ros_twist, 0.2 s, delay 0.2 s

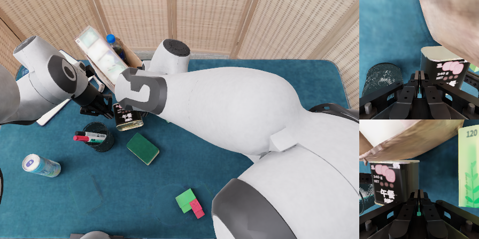R 466 126 95, -14 35 -93, 28 -88 -38, 1. L 451 250 98, -16 -39 -91, 35 -88 31, 1. Camera 152 -12 847, 36 2 -93, 5 -100 0

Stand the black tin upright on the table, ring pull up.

right_twist: {linear: {x: -0.073, y: -0.082, z: 0.011}, angular: {x: 0.00, y: -0.01, z: -0.15}}
right_gripper: {position: 0.000}
left_twist: {linear: {x: -0.063, y: -0.077, z: 0.011}, angular: {x: 0.01, y: 0.02, z: -0.14}}
left_gripper: {position: 0.000}
